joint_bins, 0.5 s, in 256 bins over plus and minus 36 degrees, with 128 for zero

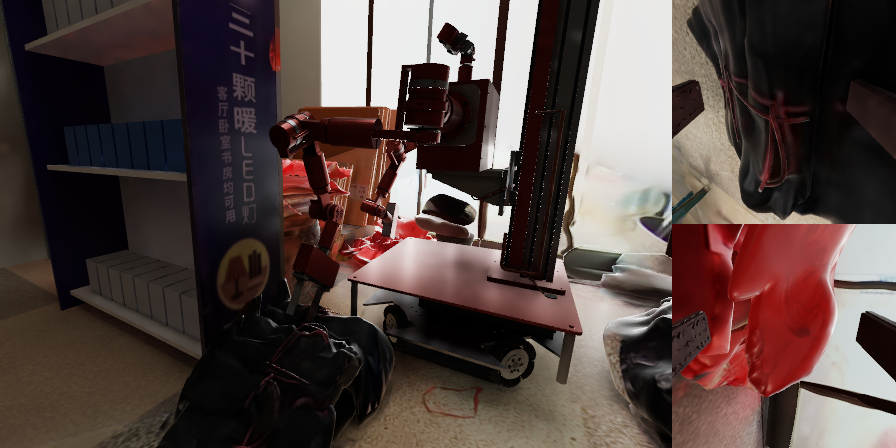R joints -27 107 -63 -46 86 96 76, 346 -464 256, 7 -91 -41, 2 -41 91, 93. L joints -4 88 69 -97 93 -56 87, 283 433 205, 2 58 -82, -2 -82 -58, 93. Camera -194 1065 626, 49 -84 -22, -86 -51 1

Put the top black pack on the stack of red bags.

128 128 128 128 128 128 128 254 128 121 134 123 138 133 123 255
